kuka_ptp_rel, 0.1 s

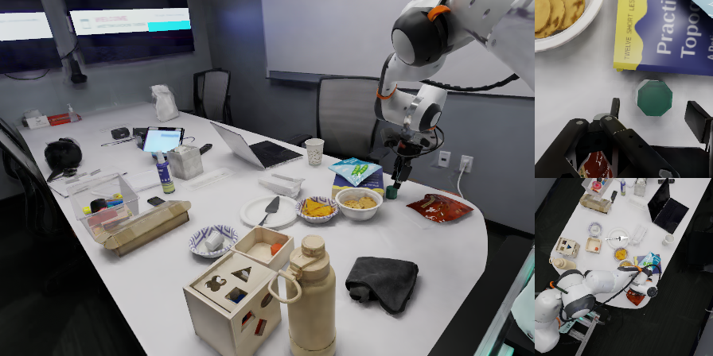R joints -16 56 -30 -95 61 135 62, 507 -427 66, 21 15 -97, 57 -82 0, 66. Camera 30 534 592, 71 -56 -43, -65 -75 -9

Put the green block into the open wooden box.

PTP_REL {A1 -0.24, A2 0.50, A3 0.41, A4 0.42, A5 -0.01, A6 0.31, A7 0.06}
GRIP(66.2)
